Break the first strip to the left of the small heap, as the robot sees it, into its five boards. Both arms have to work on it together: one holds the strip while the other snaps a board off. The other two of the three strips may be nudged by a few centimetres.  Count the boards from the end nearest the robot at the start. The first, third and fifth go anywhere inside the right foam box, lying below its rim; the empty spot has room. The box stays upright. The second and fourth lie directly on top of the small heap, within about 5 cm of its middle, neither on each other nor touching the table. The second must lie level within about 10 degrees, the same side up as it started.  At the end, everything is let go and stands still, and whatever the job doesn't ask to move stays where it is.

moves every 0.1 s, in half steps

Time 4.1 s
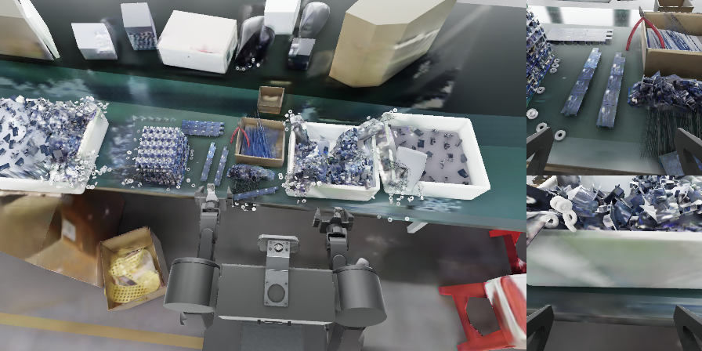C562 R574796368506537593600499494099e578789247 L459797392503538592600499497099e443792273

L500504511491502501460
R498504499 L500504522481504503460
R498504499 L499500549470508505465
R498504499 L499502566458510507486
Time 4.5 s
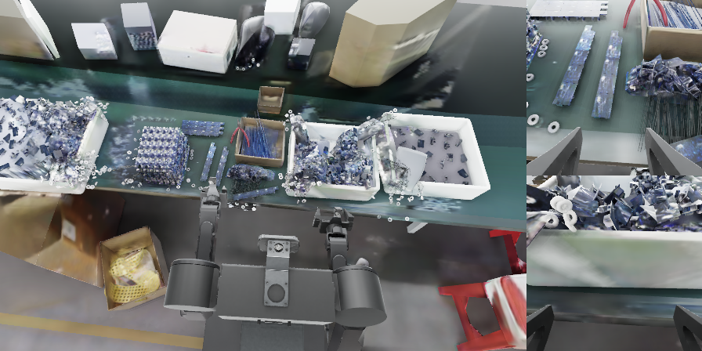C562 R574796368506537593600499494099e578789247 L460801396505557582600500494050e442792282

L490504576456510508500
L496508572454512507500
L491518568451510508500
L491520568449510507500
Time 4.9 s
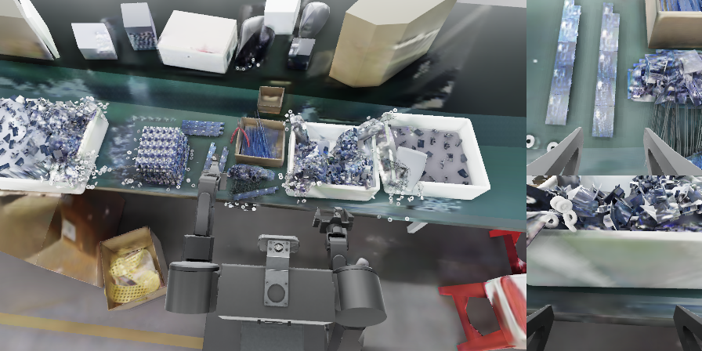C562 R574796368506537593600499494099e578789247 L460803409508583556599500486049e439787308

L493518560456508508500
L489516552465506507500
L491518531474506505500
L489518517481502503500
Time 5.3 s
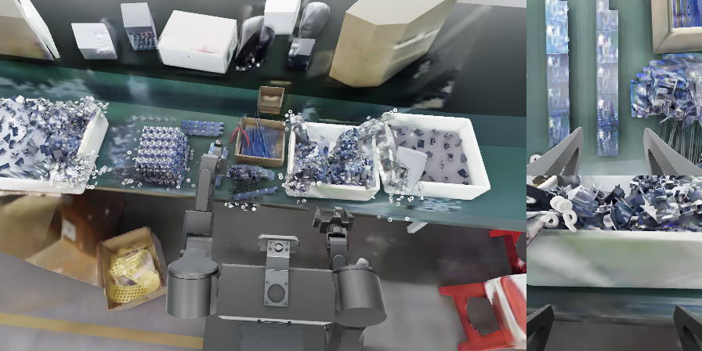C562 R574796368506537593600499494099e578789247 L460804418507593536598500481049e439779325

L489510506491500501500
L492508503e482490506
L493502501e481492503
L487500501
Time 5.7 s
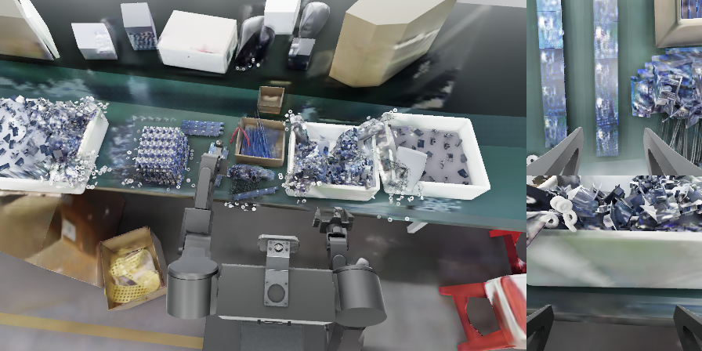C562 R574796368506537593600499494099e578789247 L460806417507594533598499481049e437778326

L490498502
L492498503
L492498503
L494498504
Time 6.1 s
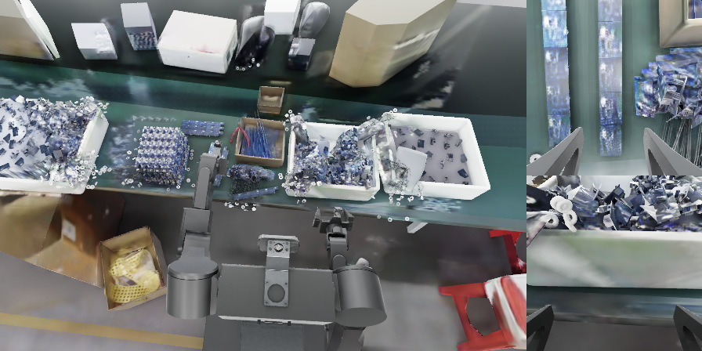C562 R574796368506537593600499494099e578789247 L459806418507594533598500481049e437778326

hold
hold
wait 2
L500514500493500501500
L500526500486500503500
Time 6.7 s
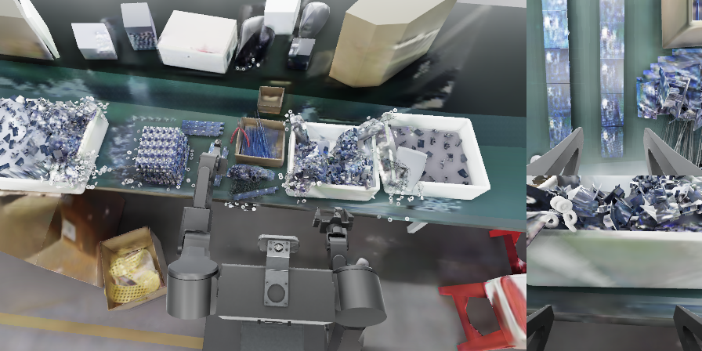C562 R574796368506537593600499494099e578789247 L459807418506595531598500481049e437777328

L502546501476500505500
L504560502469498507500
L506558500479498504500
L514550497491502501500
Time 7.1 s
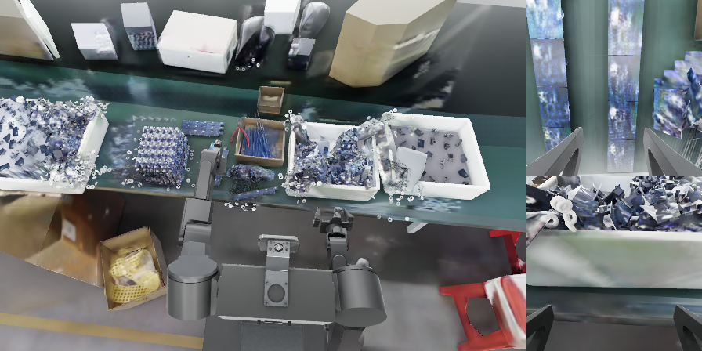C562 R574796368506537593600499494099e578789247 L456814420503598518599501483049e437773333

L516542492e497500501
L513536490e497498501
L504526491
L493518495
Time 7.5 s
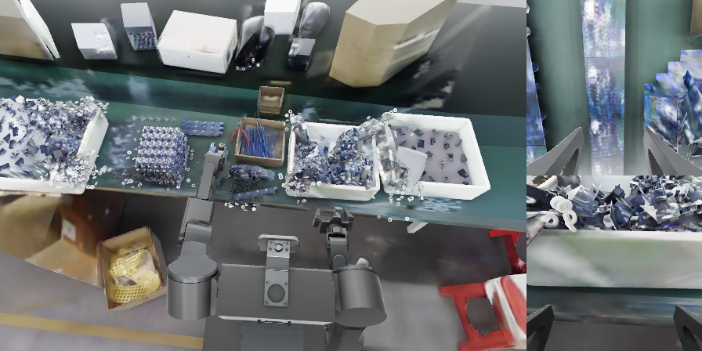C562 R574796368506537593600499494099e578789247 L460820419504598517598500481049e438773334

L495510496
L496508494
L496506494
L497504497
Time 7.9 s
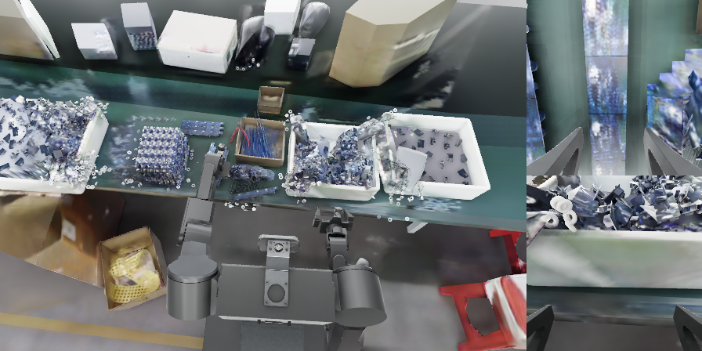C562 R574796368506537593600499494099e578789247 L459821419504598517598500481049e438773334

L497504497
L499504497
hold
R500500500500500500460 L498502499500500500460
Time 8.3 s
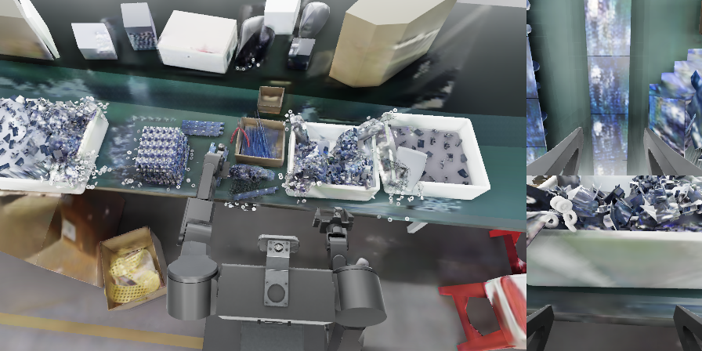C562 R574796368506537593600499494092e578789247 L459821419503599517598500481042e438773334

R500500500500500500460 L496504498500500500460
R500500500500500500460 L496504498500498500465
R500500500500500500474 L496504498500498500475
R500500500500500500490 L497486497503498499475
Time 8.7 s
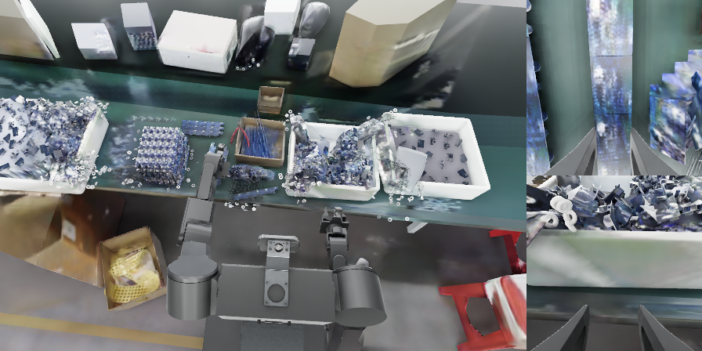C562 R574796368506537593600499494039e578789247 L459821419503598517598500481025e437773334

L495468496504496500475
R494480500495494502500 L497434497512494498490
R487460499491490507500 L499400502518492499490
R477402508489480511500 L519384506525494493490e485502489
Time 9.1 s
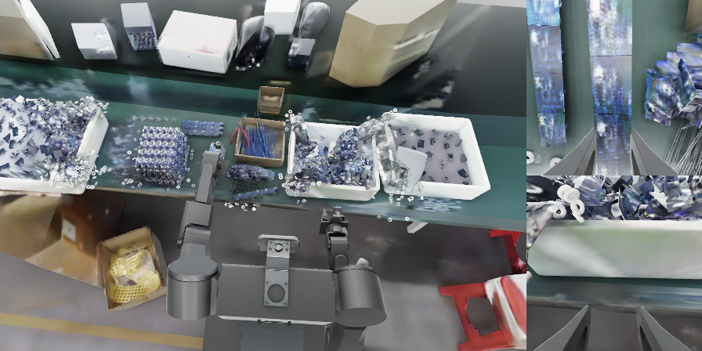C562 R571795366498548587600504500038e580789250 L459810417503598521599500488025e437775331

R470366516486472514500 L540384508529498488490e490500494
R457354536492472514500 L567406500527508477490
R440380547491472518500 L599424496527514461490
R413424564488472523500 L612434492525514456490
